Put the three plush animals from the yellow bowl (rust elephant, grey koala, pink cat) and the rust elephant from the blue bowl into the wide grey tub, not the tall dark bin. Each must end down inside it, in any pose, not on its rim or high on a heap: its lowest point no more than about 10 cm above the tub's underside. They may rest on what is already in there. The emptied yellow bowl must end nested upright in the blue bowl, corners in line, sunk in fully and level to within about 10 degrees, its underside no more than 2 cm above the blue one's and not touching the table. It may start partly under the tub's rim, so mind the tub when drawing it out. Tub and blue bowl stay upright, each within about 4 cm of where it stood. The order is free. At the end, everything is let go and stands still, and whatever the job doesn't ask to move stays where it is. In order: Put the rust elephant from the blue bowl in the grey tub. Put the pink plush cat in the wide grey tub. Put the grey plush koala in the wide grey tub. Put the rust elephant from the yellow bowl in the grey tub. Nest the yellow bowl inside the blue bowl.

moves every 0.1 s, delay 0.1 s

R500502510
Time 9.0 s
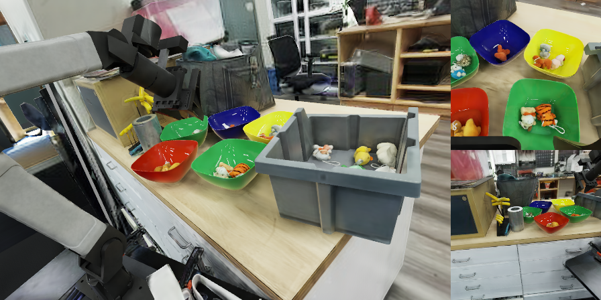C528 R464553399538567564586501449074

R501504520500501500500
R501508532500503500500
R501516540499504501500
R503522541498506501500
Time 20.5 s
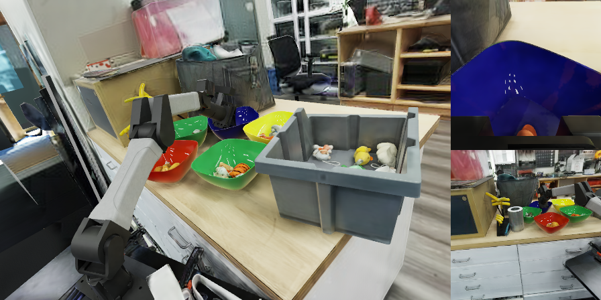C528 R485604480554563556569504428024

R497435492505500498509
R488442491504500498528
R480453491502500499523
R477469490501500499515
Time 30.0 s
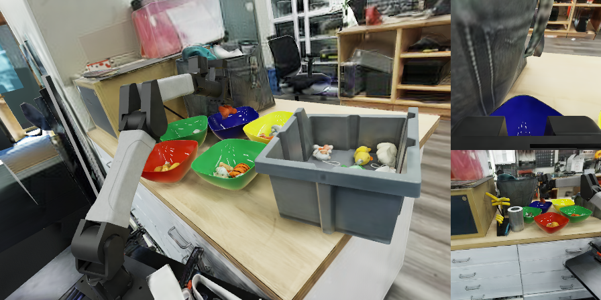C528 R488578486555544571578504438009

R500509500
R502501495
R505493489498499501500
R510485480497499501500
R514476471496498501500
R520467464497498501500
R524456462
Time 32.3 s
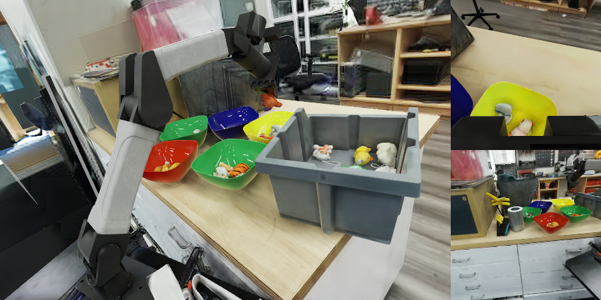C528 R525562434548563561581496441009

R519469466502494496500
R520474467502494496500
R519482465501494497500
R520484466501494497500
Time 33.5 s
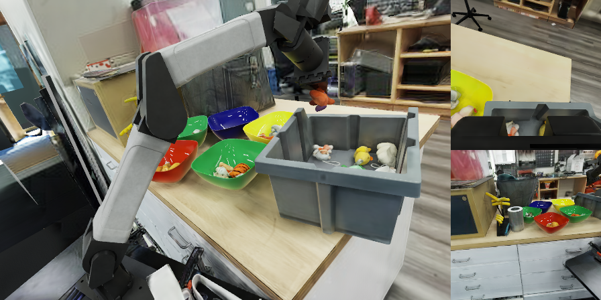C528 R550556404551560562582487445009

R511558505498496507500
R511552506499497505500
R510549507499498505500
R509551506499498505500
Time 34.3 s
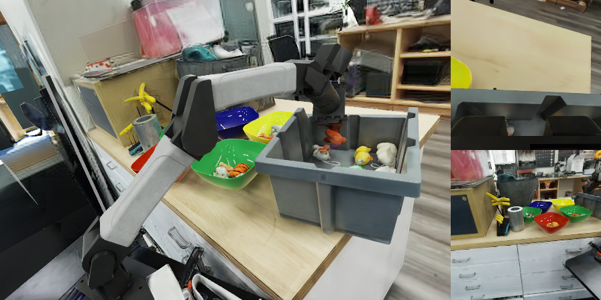C528 R559588407545566560584490447009

R502519504
R504517504
R504518504
R502520503
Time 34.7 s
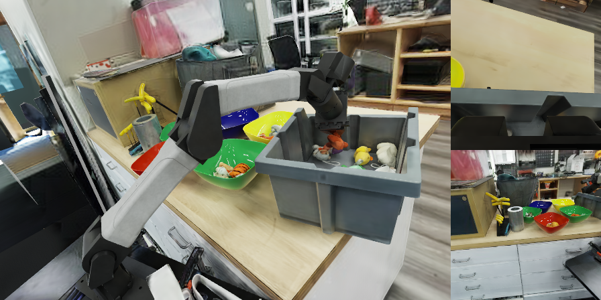C528 R560592408545566560584490447009

R501520502500499503500
R501519502500499503500
R501518502
R499519502500499503500
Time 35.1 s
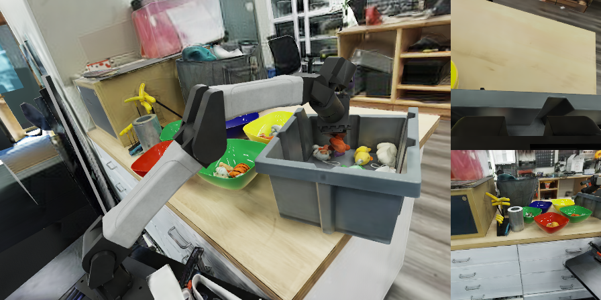C528 R562595409545566560584490447009

R498517502500499503500
R498514501500499503528
R498512501501499503528
R498510501501499502517
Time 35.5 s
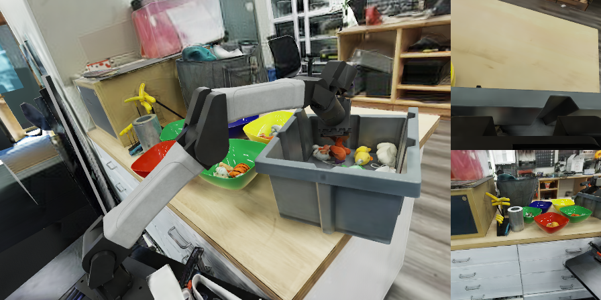C528 R562597409545566560584491447030

R497510501
R496511501500499503500
R495512500500499504500
R495511500500499503500
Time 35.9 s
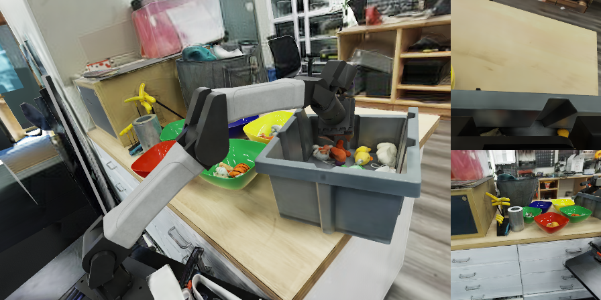C528 R562597409545566560584490447038

R496510500
R497507499
R499504499
R499503499
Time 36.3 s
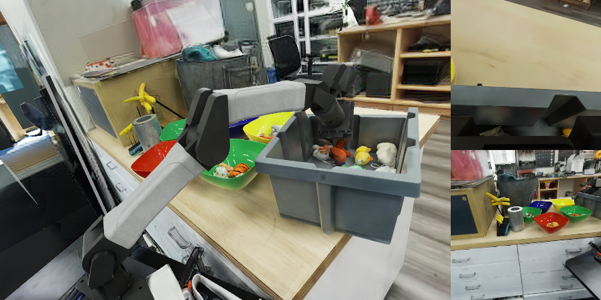C528 R561599409543566561585492448038

R499502499
hold
R501498500
R501498500
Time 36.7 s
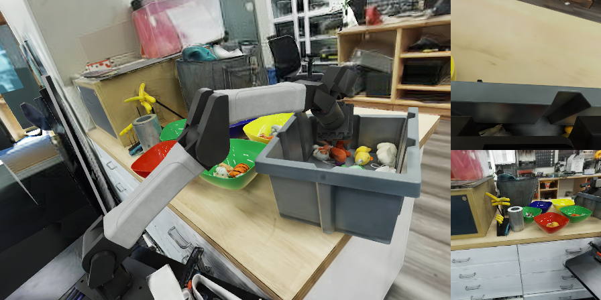C528 R561600409542567561585493448038

R501498500
R501498500
R501498500
R501497500
R501497500
R500488497
R499478494
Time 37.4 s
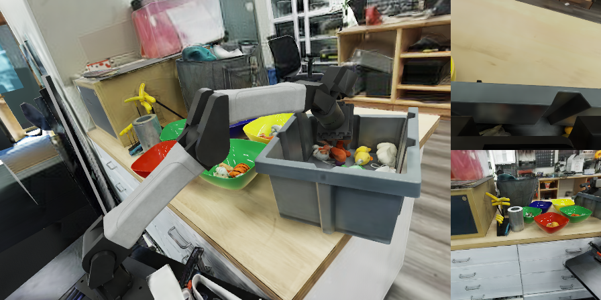C528 R561600409543567561585492448038

R499464490501500497500
R501447488503500494500
R500434485504500493500
R498422483504500492500
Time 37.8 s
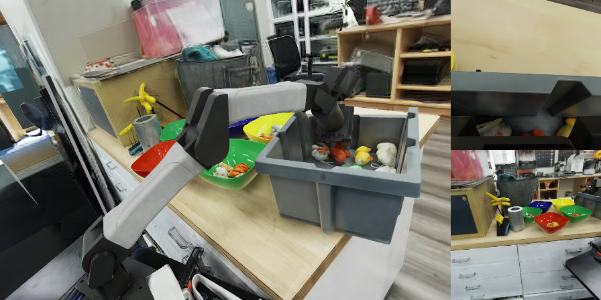C528 R559600406540570559585495448038

R496417484505499491500
R493419485504499491500
R488427486504501493500
R485433487503504496500
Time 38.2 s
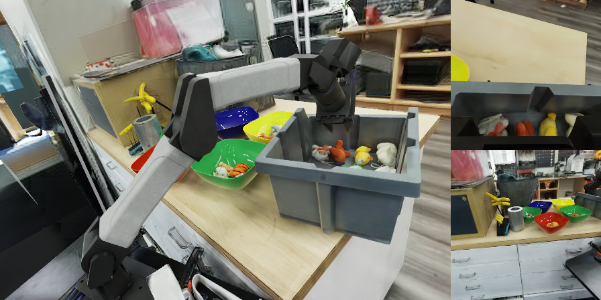C528 R558582401544566561584493447038

R480436489503507499500
R479436490504511499500
R477434497504515498500
R471433501504518499500
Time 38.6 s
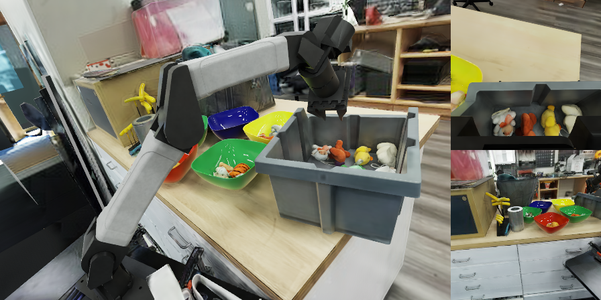C528 R553572398545567559582496442038

R465443511504519499500
R460456521505519500500
R460470525505521501508
R463477525505523501508
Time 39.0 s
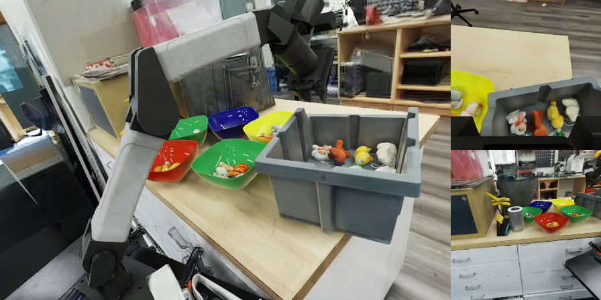C528 R543560402553567553572499430040

R467481523506525500510
R469481523506526499505
R470482523507526498509
R471483524507526498506
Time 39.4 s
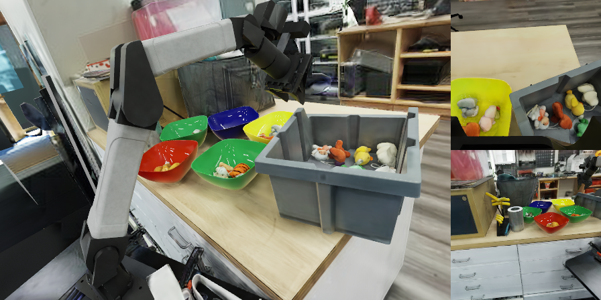C528 R532562413559568543557503418053

R472486523508526498507
R475488523508526498500
R477497522507526498500
R479504523507526499500
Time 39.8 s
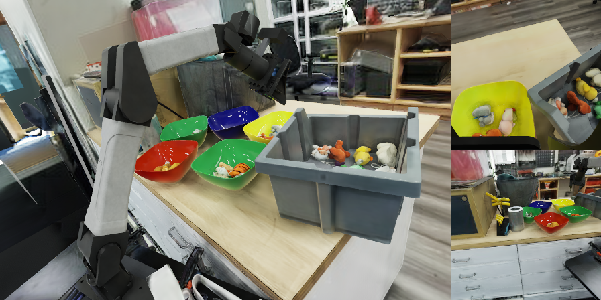C528 R523562423567567533539507408060

R483511526506525499500
R485519528506524500500
R492512519505518498500
R495508517506515498500
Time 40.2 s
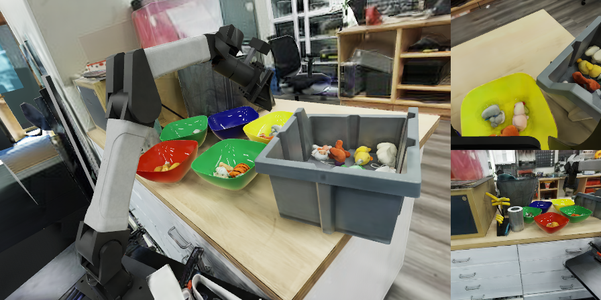C528 R516567431571567522521509403060

R497503515506514497500
R496503517506513497500
R495502514504509497500
R495504514503507498500
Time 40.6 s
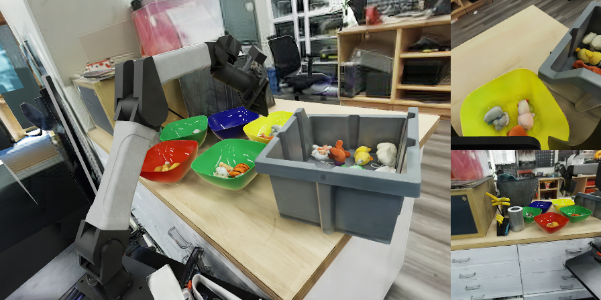C528 R514573436573567514507512401060

R497503512503506498500
R499501511503506498500
R498501510503505498500
R497501510503505498500
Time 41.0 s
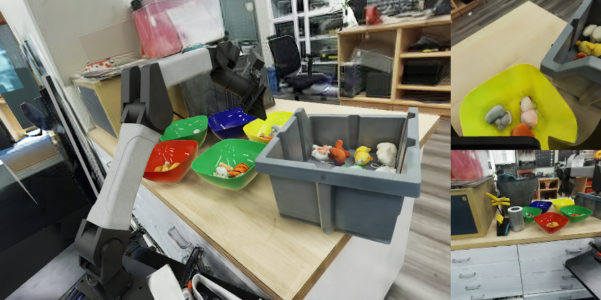C528 R513577438573567511502513401060

R497501510503504498500
R497500510502504498500
R497501510502503498500
R497499508502503497500
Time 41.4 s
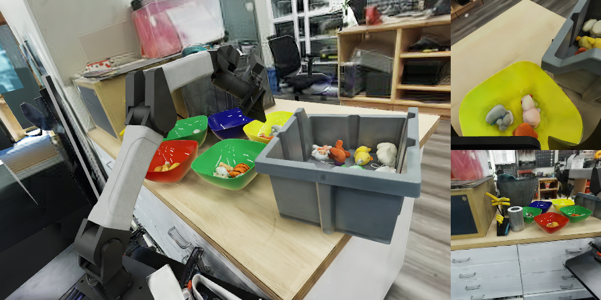C528 R513579440573567509499514401060

R497496507502502497500
R498495506502501497500
R498495505
R498496504
